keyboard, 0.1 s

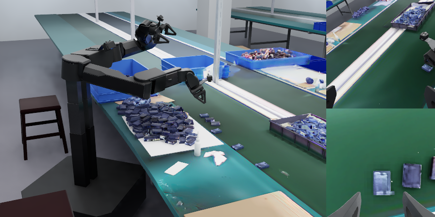R 215 641 1890, 49 87 8, 17 0 -99, 47. L 45 344 2146, 88 34 -32, -42 30 -86, 99. Camera 733, 0 34 94, 100 0 0

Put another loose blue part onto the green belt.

L> x1
